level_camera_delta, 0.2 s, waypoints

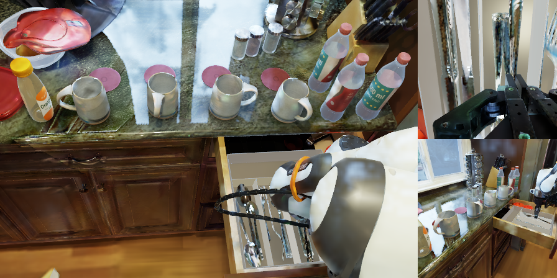R 336 960 382, -1 100 -5, -99 -1 -11, 7. Camera 1091, 8 84 54, 100 -9 0

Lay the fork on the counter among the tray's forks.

R502518518499499499493
